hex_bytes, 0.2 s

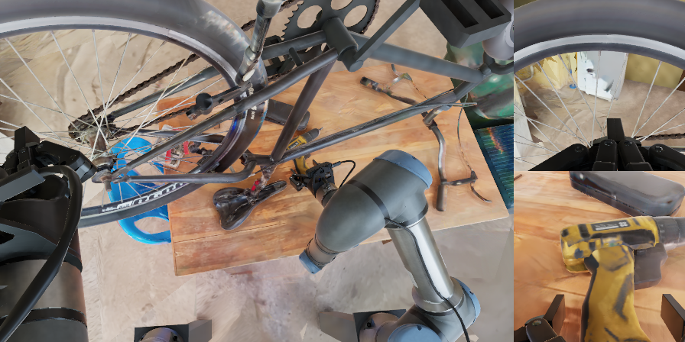R 166 1136 447, -33 58 75, 92 0 40, 83. L -246 324 157, -41 31 86, 89 -8 45, 0. Camera 1168, 0 94 35, 100 0 0

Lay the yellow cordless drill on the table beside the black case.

8088047F47FE7F28020FE800800800800800800FF6
